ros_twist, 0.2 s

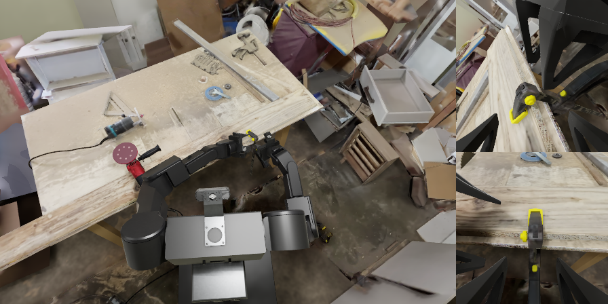R 512 -223 67, 77 42 -48, 47 -88 -1, 53. L 518 -155 76, 46 -77 -44, -72 -2 -70, 74. Camera -172 -40 1214, 49 -1 -87, -7 -100 -2

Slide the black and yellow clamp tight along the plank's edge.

right_twist: {linear: {x: 0.033, y: 0.024, z: -0.020}, angular: {x: 0.01, y: -0.01, z: 0.00}}
right_gripper: {position: 0.054}
left_twist: {linear: {x: -0.027, y: 0.048, z: 0.029}, angular: {x: -0.13, y: 0.09, z: 0.25}}
left_gripper: {position: 0.078}
